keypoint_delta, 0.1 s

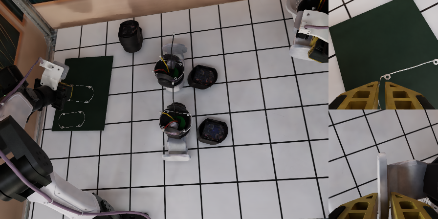R 215 677 405, -40 87 27, 33 -14 93, 11. L -476 806 437, 19 77 61, 90 11 -43, 4. Camera 877, -19 91 38, 98 20 0

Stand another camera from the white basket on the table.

R473512490505501501495504481 L500500500496499502504500498
